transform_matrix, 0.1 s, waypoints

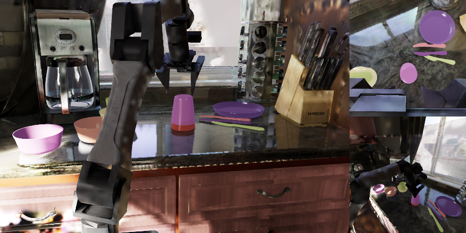R 425 -191 125, 39 -17 -91, -41 -91 0, 74. Camera -456 -73 298, 96 -11 -27, -12 -99 0
matrix: 0.827 -0.407 0.387 0.425 -0.368 -0.913 -0.175 -0.191 0.425 0.002 -0.905 0.125; gripper: 0.074

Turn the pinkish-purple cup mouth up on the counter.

matrix: 0.834 -0.418 0.360 0.443 -0.384 -0.908 -0.165 -0.199 0.396 0.000 -0.918 0.078
